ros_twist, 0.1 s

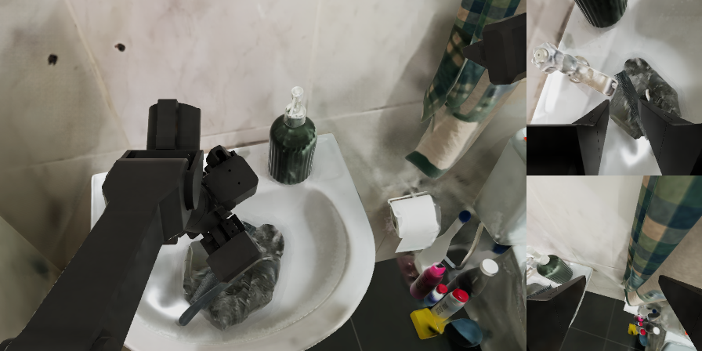R 351 -314 264, 73 -1 -69, -1 -100 -1, 86. L 398 62 54, 22 -34 -91, -97 -14 -19, 33. Camera 131 131 579, 48 -26 -84, -47 -88 0

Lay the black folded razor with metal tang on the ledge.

right_twist: {linear: {x: 0.000, y: 0.000, z: 0.000}, angular: {x: 0.00, y: 0.00, z: 0.00}}
right_gripper: {position: 0.086}
left_twist: {linear: {x: -0.041, y: 0.017, z: -0.017}, angular: {x: 0.15, y: 0.10, z: 0.10}}
left_gripper: {position: 0.033}
